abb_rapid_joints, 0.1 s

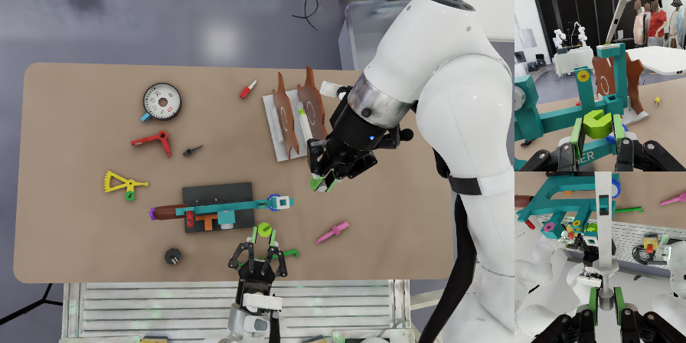R joints -14 51 69 -42 -5 53 49, 511 -151 351, -63 31 -72, -12 -95 -30, 17. L joints -17 15 -52 -140 123 96 -145, 405 -57 171, 98 -18 0, -18 -98 -1, 31. Camera 476 10 1020, 8 -6 -99, 0 -100 6
T_ROB_R: MoveAbsJ [-14.3,51.0,68.7,-42.5,-5.4,53.1,48.5], vmax, fine, tool0;
T_ROB_R: g_MoveTo 17.3;
T_ROB_L: MoveAbsJ [-16.6,15.2,-52.3,-139.6,123.4,96.1,-144.6], vmax, fine, tool0;
T_ROB_L: g_MoveTo 30.9;

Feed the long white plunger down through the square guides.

T_ROB_R: MoveAbsJ [-19.9,48.7,70.6,-47.5,0.2,55.9,55.9], vmax, fine, tool0;
T_ROB_R: g_MoveTo 0.0;
T_ROB_L: MoveAbsJ [-16.7,15.2,-52.3,-139.6,123.4,96.1,-144.6], vmax, fine, tool0;
T_ROB_L: g_MoveTo 0.5;
